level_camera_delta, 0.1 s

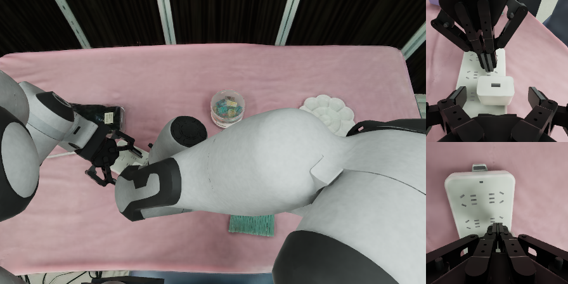R -170 804 234, -37 93 1, -46 -17 -87, 1. L -235 795 249, 63 70 -32, -44 -1 -90, 85. Camera 871, -1 92 39, 100 1 0

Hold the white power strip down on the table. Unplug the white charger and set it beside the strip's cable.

R488514508501499501499 L504518502501502500493
